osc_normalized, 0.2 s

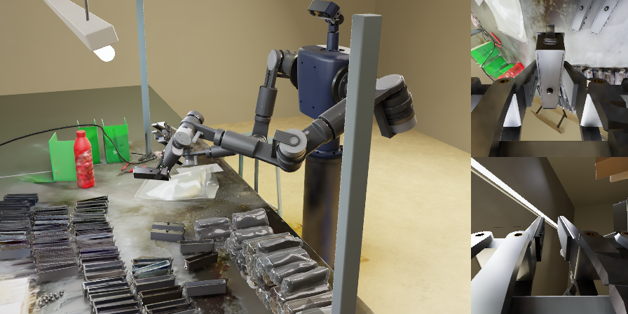R 614 -259 361, 54 68 50, 14 51 -85, 18. L 654 -37 266, 24 -63 -74, 32 77 -55, 29. Camera 984 1681 956, -32 -88 -34, -94 34 0

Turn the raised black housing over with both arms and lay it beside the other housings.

[-0.002, -0.009, -0.003, -0.001, 0.000, -0.005, 0.48, 0.027, 0.135, -0.289, 0.240, -0.107, -0.045, 0.37]
